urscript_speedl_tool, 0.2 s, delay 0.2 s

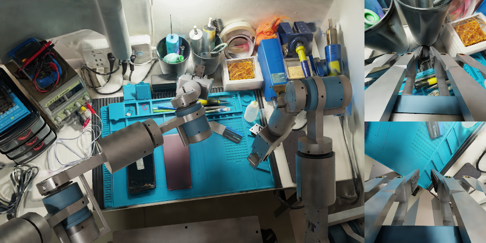R 206 941 327, 0 100 0, 75 0 66, 28. L 59 962 601, 15 76 63, 97 0 -24, 16. Camera 1000, 0 90 43, 100 0 0

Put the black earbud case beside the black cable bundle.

speedl(in_tool([0.000, 0.000, 0.000, 0.00, 0.00, 0.00]), a=5) # right
rq_move(179) # right
speedl(in_tool([-0.001, -0.011, -0.014, 0.02, -0.01, -0.02]), a=5) # left
rq_move(48) # left
